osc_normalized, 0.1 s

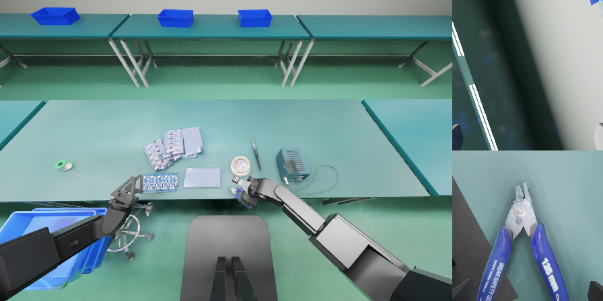R 366 -68 48, 15 30 -94, 89 -46 0, 78. L 383 369 199, 89 -35 28, 39 31 -87, 89. Base. Camera 220 26 702, 50 -1 -87, 0 -100 1

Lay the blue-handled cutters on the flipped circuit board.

[0.003, 0.004, -0.022, 0.005, -0.005, 0.002, -0.57, 0.000, 0.000, 0.000, 0.000, 0.000, 0.000, -0.80, 0.000, 0.000, 0.000]
